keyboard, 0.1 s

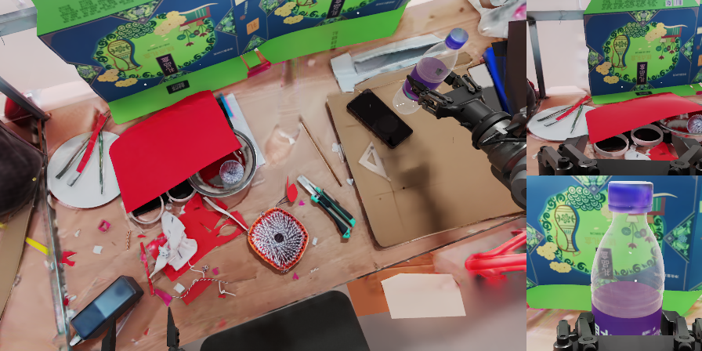R 335 599 420, -39 33 86, 91 1 41, 60. L -195 593 -45, -16 28 95, 99 -1 17, 89. Camera 772, 0 95 31, 100 0 0

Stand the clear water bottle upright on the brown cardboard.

R> d26 f1 w4 e3 x12
